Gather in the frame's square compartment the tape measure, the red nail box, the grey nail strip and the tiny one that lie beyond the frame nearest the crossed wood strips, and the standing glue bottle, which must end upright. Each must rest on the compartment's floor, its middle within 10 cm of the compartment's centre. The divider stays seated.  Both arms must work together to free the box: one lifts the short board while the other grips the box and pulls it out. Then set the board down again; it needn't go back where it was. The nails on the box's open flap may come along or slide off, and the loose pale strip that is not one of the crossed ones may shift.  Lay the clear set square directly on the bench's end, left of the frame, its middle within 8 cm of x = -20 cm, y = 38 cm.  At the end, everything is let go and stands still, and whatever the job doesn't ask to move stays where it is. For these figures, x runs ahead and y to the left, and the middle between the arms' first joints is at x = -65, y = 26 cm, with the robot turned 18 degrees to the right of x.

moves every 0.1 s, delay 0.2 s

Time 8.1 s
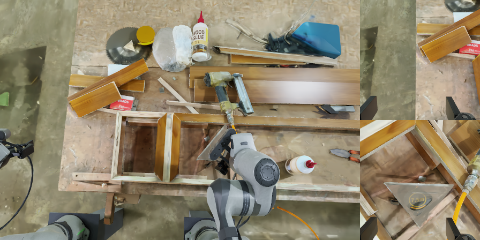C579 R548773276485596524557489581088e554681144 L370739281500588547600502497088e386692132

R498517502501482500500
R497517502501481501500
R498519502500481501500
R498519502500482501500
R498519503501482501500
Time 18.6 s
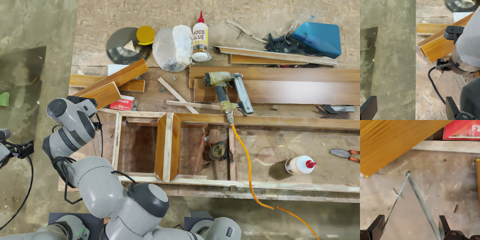C579 R403819307501600501599499487072e475704223 L370739281500588547600502497088e386692132

R501517499
R501513499
R502514499
R503518499
R501514499
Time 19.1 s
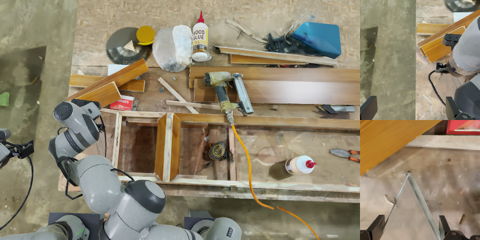C579 R404828307501600500599499487072e473708225 L370739281500588547600502497088e386692132

R500509499
R501508499
R503510499
R502511499
R502511499
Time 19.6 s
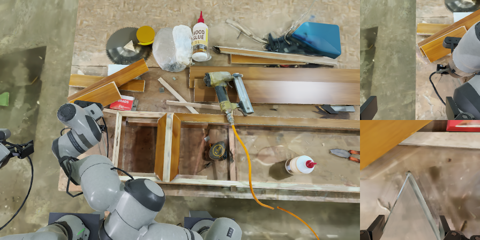C579 R405833307501600501599499487072e472710226 L370739281500588547600502497088e386692132

R501510499
R501507499
R500504499
R500503499
R500503499
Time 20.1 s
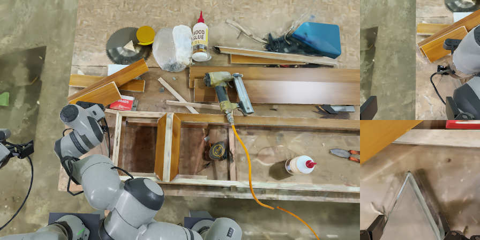C579 R406835307501600501599499487072e472711226 L370739281500588547600502497088e386692132

R500503499
R500503499
R501503499
hold
hold
hold
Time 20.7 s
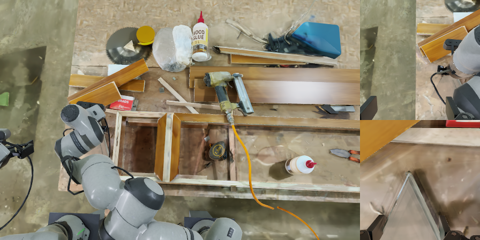C579 R406836306500600500599500487072e472711226 L370739281500588547600502497088e386692132

hold
R500500500500500500514
R500499500500500500512
R500499500500500500512 L505505506499505501500
R500499500500500500505 L511509511497511503500
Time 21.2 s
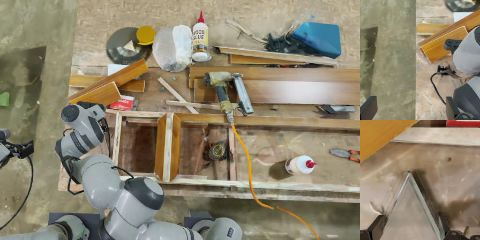C579 R406836306500600500599500487078e472710226 L370739281500588547600502497088e385691134

R499484501 L516513518496515503500
R497470502 L516512520496516504500
R499471501 L509508513498510502500
R505476505500497503500 L508507510498508502500
R509479511501495507500 L508507509498510503500
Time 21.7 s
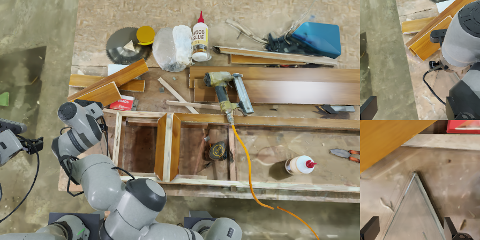C579 R404826307499600499599501487084e475706226 L377745288505591541596506474088e380683141

R510469514500495510500 L512510513497512503500
R507476506499496506500 L507506511498507501500
R505481505499496506500 L506505509498507501500
R506481509500495507500 L508506509498510503500
R511469516500495510500 L512511513497511503500
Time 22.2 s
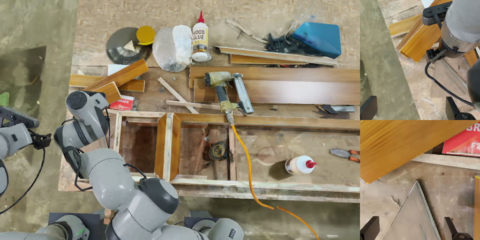C579 R408815312487599499599512496084e483697227 L381749293508593537590509458088e376678150

R510476509499496506500 L507507511498507502500
R507484508499495507460 L507506511498508502500
R508485514501494510460 L510508512497512503500
R513480518500495511460 L512510514497512503500
R516482517501493512471 L513512517497513503500
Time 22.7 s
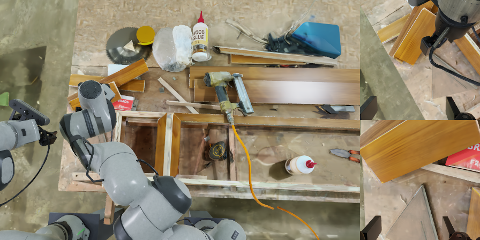C579 R412803320472596498596528505069e490692230 L386754298509595530580511441088e374673160

R509489516502491514481 L514512517496516504500
R514497522503492517491 L518515520495518503500
R519498525503492517500 L518515523496518502500
R516503523503491517500 L518514520497518500500
R513508522503491517500 L517514519498518499500
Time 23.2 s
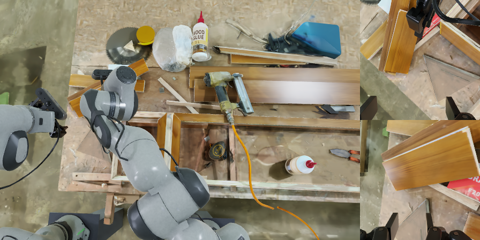C579 R421797331448585495583552520040e500691237 L395761307511597520558510419088e374668178

R513513524504492517500 L518514520498519498500
R515515524504493516500 L518515521497519499500
R512518521504494514500e519524528 L518515521497519499500
R510521520505495514500e519528528 L519514521497518499500
R510523519505495513500 L517514519497517499500
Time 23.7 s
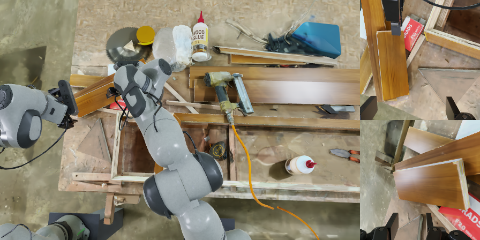C579 R429803343427567492561571534039e509700250 L404769317517598511526506404088e377666196

R509521516503496511500 L515512517498516499500
R504514512502497507500 L511508513499511499500
R502509508502498505500 L509507510498509499500
R502507506502498504500 L508506508498509500500
R503508506501498504500 L509506510499509500500
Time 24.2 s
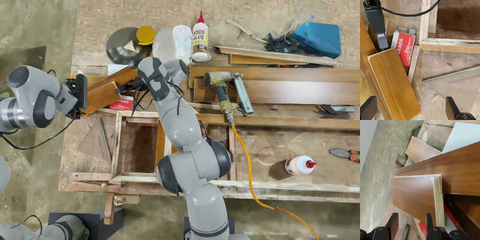C579 R434813350417554491546578542039e516712260 L410775324520598503501503400088e384667210

R503508505501499504500 L507506509499507500500
R502505504 L505504505499505499500
R500502501 L504503505499504499500
L504503505499504500500
L505504505499505500500
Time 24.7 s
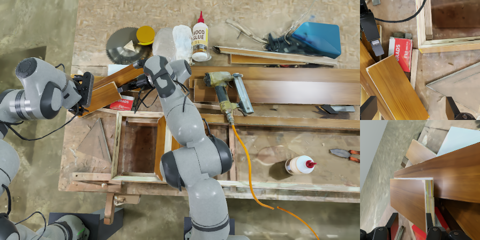C579 R435815352414550491541579545039e518716262 L414778328520598499489501401088e388669217

L505504506499505500500
L503502504
L501501502
hold
hold
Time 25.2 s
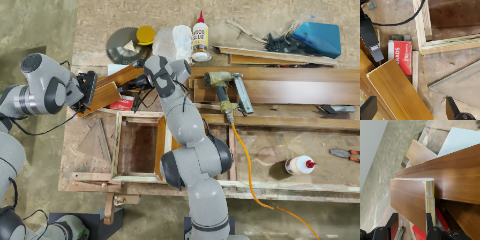C579 R435815352414550490541579544039e517718263 L415779330520598496483500401088e389670220

hold
R495512500
R489524501499500500500
R486527501
R486519502
R488506502
R487503501
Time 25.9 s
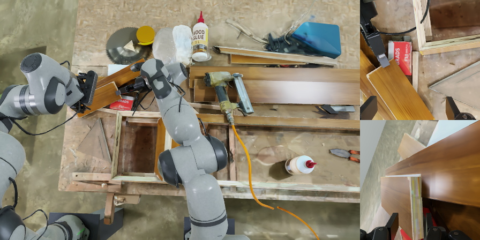C579 R430825352414551490542580544039e515724264 L415779329520598496483500401088e389670220

R487504500
R487503499
R493502500
R497502501
R501501502500500501460
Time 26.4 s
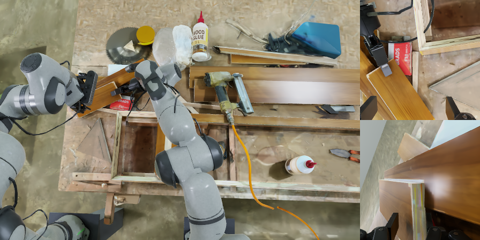C579 R424826351414550489542580544039e513727264 L415780329520598496483500401088e389670220

R501501501500500501460
R501501500500500500465
R500499500500500500471
R500500500500500500472
R500501500500500500472
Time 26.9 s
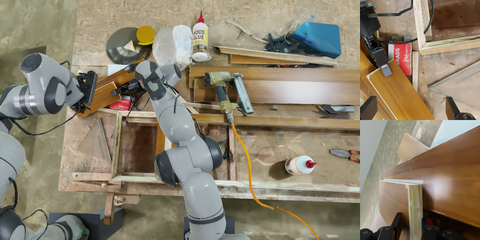C579 R425826351414550489541580544028e513727265 L415780329520598496483500401088e389670220

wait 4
R500490500499500505490
R500479500497501510490
R501467501496501516490
R502463501496501517476
R499464506496502517479 L505511504
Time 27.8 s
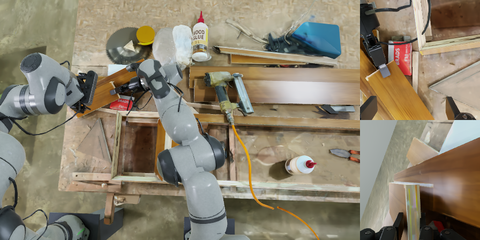C579 R424820351408538489531586540021e516728266 L415780329520598496483500401088e390671221

R497468511497502515482 L509523508
R493476522498505509484 L512531512
R491481529499507504484 L512530513
R489485533500508500484 L512526512
R489486531499506501490 L512527511
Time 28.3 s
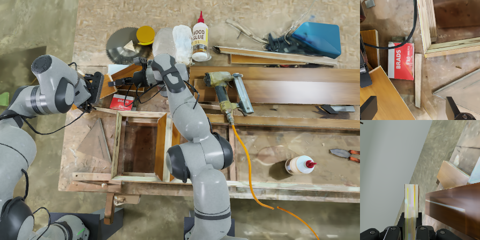C579 R423807360402520495517592535016e520732267 L420791333520598496483499401088e394674227

R491489532499506501490 L512528511
R493490531499506501490 L511527511
R494491519500504501490 L506515508
R494492513500503501490 L505512507
R497493512 L506511506
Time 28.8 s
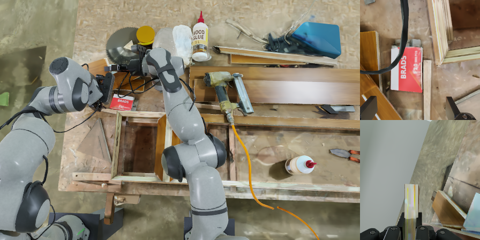C579 R419803374402520506521592532016e517739268 L425805338520598496483499401088e399680236

R497492514500502501490 L507516507
R496493509500501501490 L506514506
R497495504 L504508505
R499496501 L503505504
R500496500 L503506504
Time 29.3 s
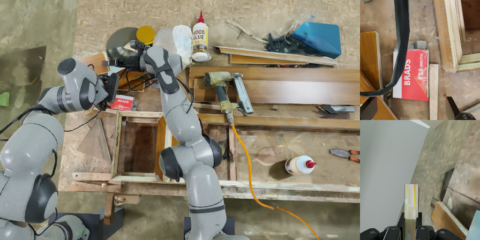C579 R417801379402520509522592532016e515744268 L428811340520598496483499401088e401684240

R499496499 L503506503
R499495499 L503506503
R499495499 L503505504
R500496500 L502505504
L501502502
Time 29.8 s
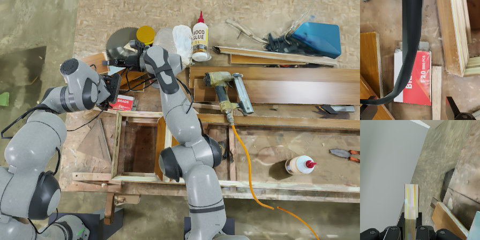C579 R417801379402520509521592532016e515744268 L429814341520598496483499401088e402685242

hold
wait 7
L503513500
L505527500
L506537501
L506535502
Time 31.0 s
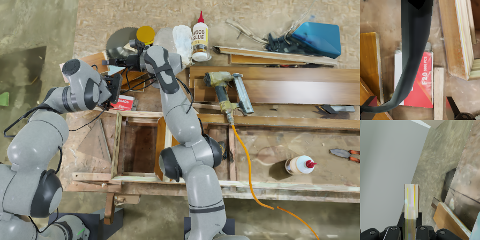C579 R417800379402519509521593531016e515744268 L430819341520598496483499401088e403688244

L505523502
L504517502
L503514502
L504515501
L503510501
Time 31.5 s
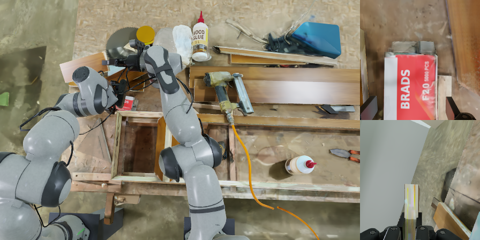C579 R417800379402519509521593531016e515744268 L432832341520598496483499401088e405694250

L501503502
L500499502500500499460
L500499501500500499460
L500500500500500500460
L500500500500500500460
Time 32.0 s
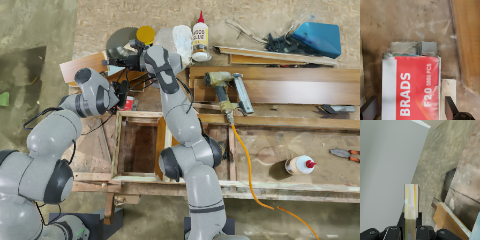C579 R417800379402519509521593531016e515744268 L433834341521598496483500401075e406696251

L501502500500500500460
L501502500500500500460
L501502500500500500460
hold
hold
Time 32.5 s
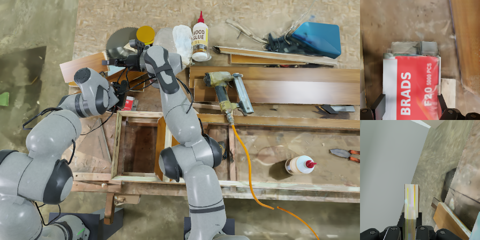C579 R417800379402519509521593531016e515744268 L433834341521598497483500401067e405694250

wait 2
L501492500
L501481500
L500468500
L498461499
L497466499
L499472499
L499485500
L498493499
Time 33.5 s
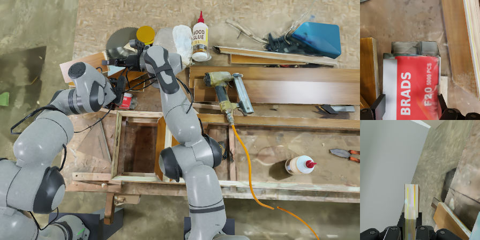C579 R417800379402519509521593532016e515744268 L433819341521598497483500401067e403688245

L498499500
L499498501
L499497502
L499497502
L499498501
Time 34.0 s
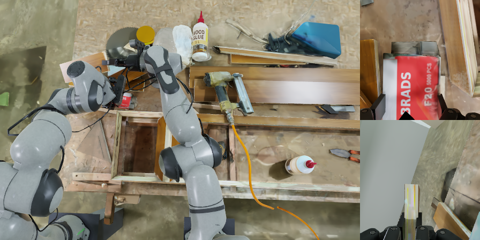C579 R417800379402519509521593532016e515744268 L433818341521598496483500401067e403687244

hold
hold
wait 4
L502485496501499500490
L504471492502498500490
L504473492
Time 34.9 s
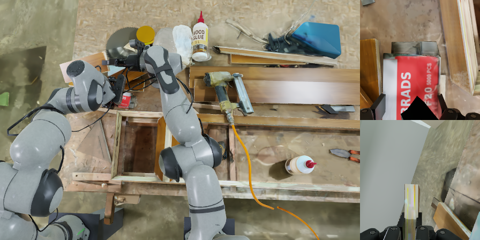C579 R417800379402519509521593532016e515744268 L433816341521598497484500401067e402686242

L503478489502499500490
L504480490503498500490
L508469486503498500490
L505478489
L504487486502498500490
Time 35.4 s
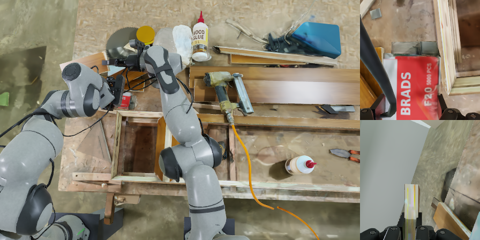C579 R417800379402519509521593532016e515744268 L437800335521598502487505401067e399678233

L509490481503497500490
L511487480503498500490
L511489478502499500490
L509497478503498500490
L516500470504498500490
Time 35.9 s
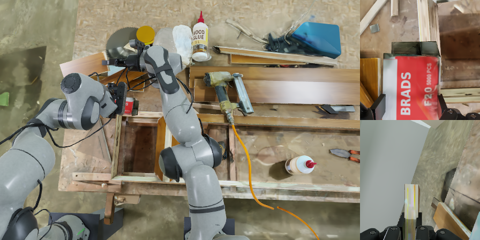C579 R417800379402519509521593532016e515744268 L440793326521598506490508401067e396672221

L517498468503498499490
L513501472503497500490
L513502474504497500490
L516504471504498500490
L515507471503498499490
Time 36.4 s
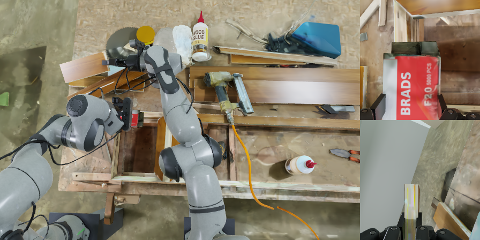C579 R417800379402519509521593532016e515743268 L448794311521597512495513401067e393669212

R503502487500498500490 L511515478503498499490
R506504473500495500490 L510522482503498500490
R509505465500493500490 L507529489
R510504466500493500490 L505532496
R508506466500493500490 L502534502
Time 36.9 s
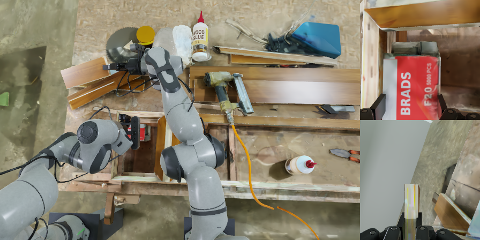C579 R420802370402519503519592533016e517737267 L454803298521597516497517401067e394668210

R508505465500492500490 L502534502
R508508468500492500490 L508529502
R508512470500493499490 L513525503
R505522480501498494490 L519521503
R502527489502502489490 L519520502
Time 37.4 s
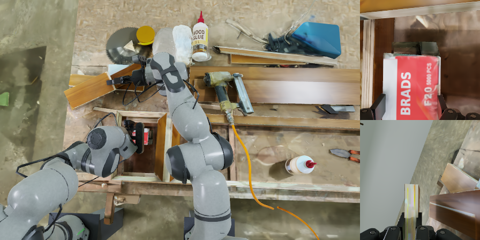C579 R424806354402519490515592535016e521727266 L457819298520597516498517401067e403673220

R499516497502502492490 L512512502
R498513497501501494490 L511509502
R503520501501502494490 L510509501
R504524501502502492490 L513512501
R501520501502501493483 L510510501
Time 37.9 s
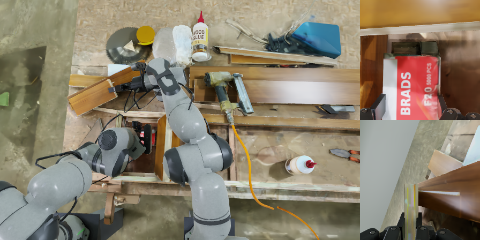C579 R424814351405531493526589536017e519723265 L463826298521597516497517401067e410678226

R500517500501501494481 L506507502
R501516500501501494481 L504505502
R501516500501501495481 L504507502
R500514500501501495490 L504507502
R501514500501501495490 L503506502
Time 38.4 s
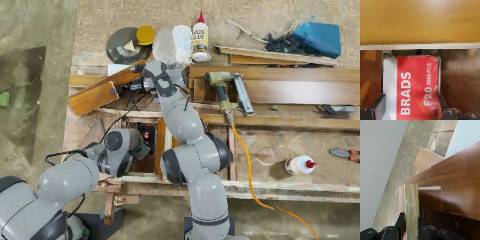C579 R425820351407537495533587537020e517723265 L466830297520597516497517401067e413680228

R501515500501501495490 L504506501
R501512500501501496490 L503504501
R500509500501500497490 L502502502
R501507501 L501501502
R501506501 L501501502
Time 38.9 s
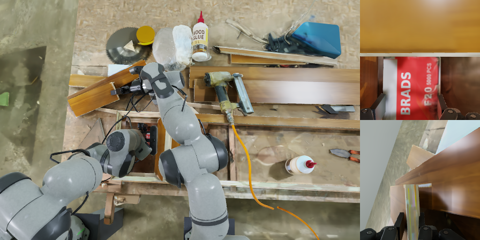C579 R424823351409540497536585537022e516723264 L467832297520597516497517402067e414682230

R501506500
R501506500
R501506500
R500504501
hold
hold
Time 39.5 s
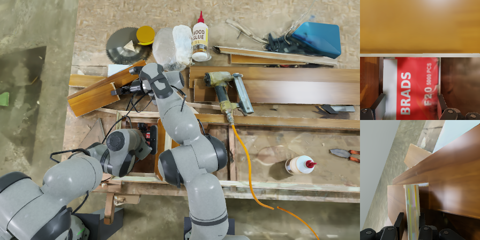C579 R425824351409542497537585538022e516724264 L467832298521596516498517402067e414682230

hold
hold
R500500500500500500517 L500500500500500500521
R500499500500500500517 L500500500500500500521
R500499500500500500517 L500499500500500500521
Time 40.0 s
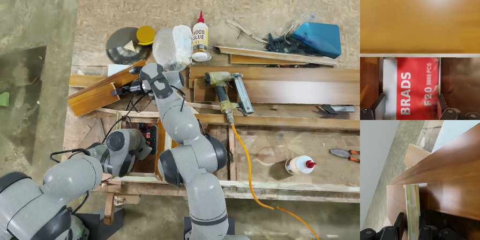C579 R425824351409542497538584538022e515724264 L467832298521596516498517402067e414682230

R498494498499500501509 L500499499500500500514
R512490500 L499485498500500500505
R524487500 L499471498
R527487500501499501500 L492463495
R521490499501498500500 L484467493498500501500
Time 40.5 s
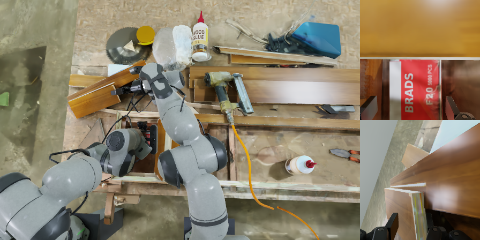C579 R429823352410543498539584538040e516722264 L468827298522596517498518402088e412680227

R512495497 L481476494
R510496498505497496500 L480476493498500501500
R512496499508495493500 L477476491498500501500
R510497500507496493500 L477479491
R511499500508495493500 L476479492498500501500
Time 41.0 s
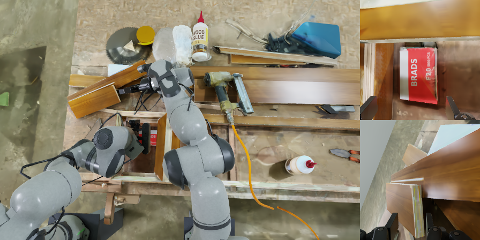C579 R438820352413548497542579546040e519717263 L459812295521597515498515401088e401671215

R517502500510494492500 L476479491
R516500500507495493500 L478481493498500501500
R511498499507493492500 L476482491498500500500
R510501499509490490500 L473485490497500501500
R506501500506493493500 L478488493
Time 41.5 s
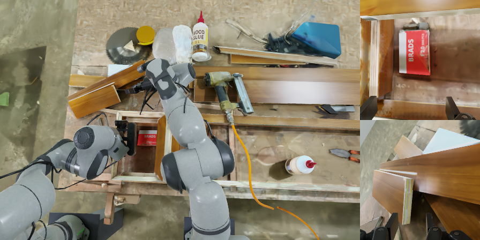C579 R444820353420561496546564561040e518712260 L448802292520597512498512401088e389667204

R509500500506493493500 L477488492
R515503501508490491500 L474491490498500501500
R509500501505494493500 L478493492
R508499500505494493500 L478492492
R515504500508490490500 L476496491499501501500
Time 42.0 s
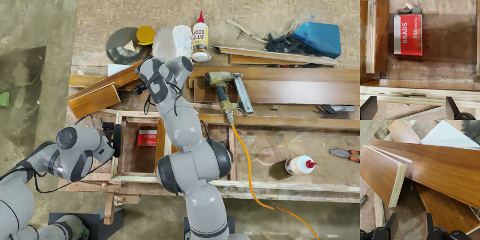C579 R449821354431572494545548575040e515710259 L435796288520598509498509400088e381666195

R519502501510488489500 L464495488498500501500
R517501501510489489500 L464492488498500500500
R520503500509489489500 L468494488498500500500
R521504500509489488500 L468496489498500501500
R519502501507488489500 L466495489498501501500
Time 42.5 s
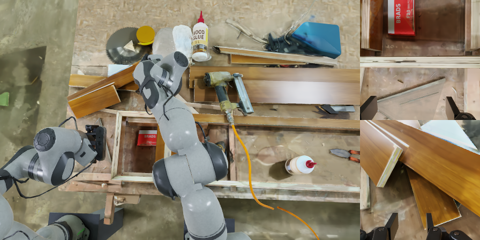C579 R458823355448585497535525590040e512708256 L421793283519598506498507400088e373666184

R516502500505487489500 L467493488498501501500
R515502500503486489500 L467494488498500501500
R515502501503485488500 L467495488498500501500
R515503501503485488500 L468495488498500500500
R514503501503487489500 L471495489498500500500
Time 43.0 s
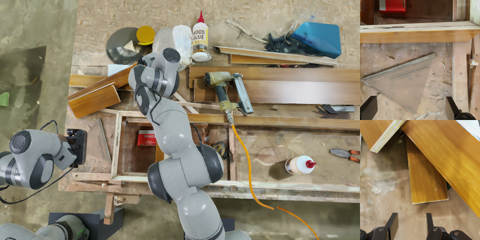C579 R467824356468595496514509599040e509707255 L404790278518598503497503400088e368669174

R510502500502492493500 L481497492
R510502500501493494500 L485498494
R512501500502491493500 L485499494499500501500
R511502500502491493500 L483498493e502502491
R506501499501495496500e502500500 L490498495
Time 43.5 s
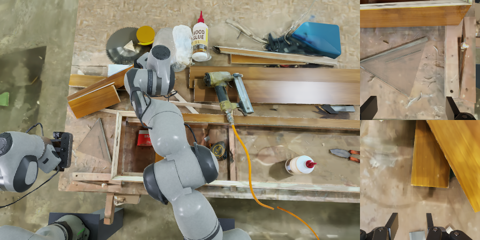C579 R473825357484599496496503600040e506708254 L393788275518598501498501400088e367671167

R507502500501495496500 L497500497
R509502500501494495500 L501501498
R508501499501493495500 L501501499
R508501499501493495500
R509502500501494495500
